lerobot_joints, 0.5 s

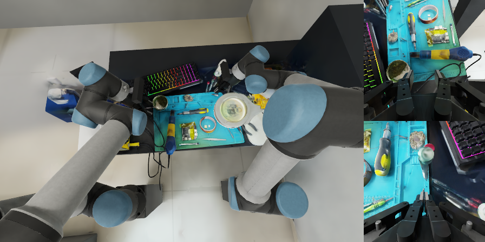R joints -189 -66 113 -128 -63 259, 532 -143 43, -8 47 -88, 100 2 -8, 1. L joints -200 -97 130 -131 -116 73, 392 198 176, -4 -46 -89, -100 8 0, 40. Camera 75 56 898, 32 0 -95, -5 -100 -2
{"right_j1.pos": -188.7, "right_j2.pos": -66.3, "right_j3.pos": 113.3, "right_j4.pos": -127.5, "right_j5.pos": -62.9, "right_j6.pos": 259.1, "right_grip.pos": 1, "left_j1.pos": -199.6, "left_j2.pos": -96.7, "left_j3.pos": 129.9, "left_j4.pos": -130.8, "left_j5.pos": -116.3, "left_j6.pos": 73.5, "left_grip.pos": 47}

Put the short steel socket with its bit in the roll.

{"right_j1.pos": -188.4, "right_j2.pos": -65.7, "right_j3.pos": 114.2, "right_j4.pos": -128.9, "right_j5.pos": -63.0, "right_j6.pos": 259.1, "right_grip.pos": 0, "left_j1.pos": -199.6, "left_j2.pos": -96.7, "left_j3.pos": 129.9, "left_j4.pos": -130.8, "left_j5.pos": -116.3, "left_j6.pos": 73.5, "left_grip.pos": 47}
